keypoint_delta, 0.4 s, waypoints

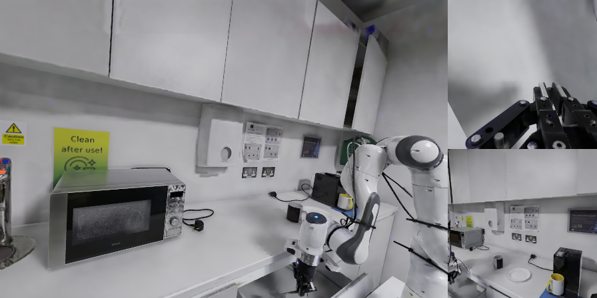R 390 613 677, 4 99 12, 21 11 -97, 12. Camera 501, 1 10 100, 99 -12 0

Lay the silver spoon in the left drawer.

R493562497499502481494498504
